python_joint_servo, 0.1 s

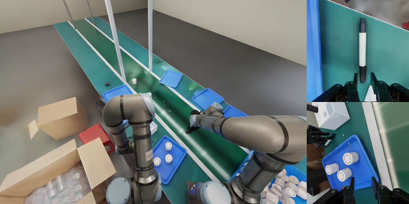R joints -88 -109 -123 -51 119 -25, 424 -214 208, -21 48 -85, 34 -78 -53, 37. L joints -80 -133 -143 13 83 -140, 404 132 36, 15 -9 -98, 51 86 -1, 29. Camera -45 71 1126, 65 1 -76, 3 -100 1
right.servo_j([-1.534, -1.906, -2.146, -0.890, 2.084, -0.444])
right.gripper.move(0.037)
left.servo_j([-1.400, -2.317, -2.497, 0.235, 1.451, -2.445])
left.gripper.move(0.029)

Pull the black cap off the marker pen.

right.gripper.move(0.036)
left.servo_j([-1.406, -2.370, -2.487, 0.278, 1.452, -2.450])
left.gripper.move(0.030)
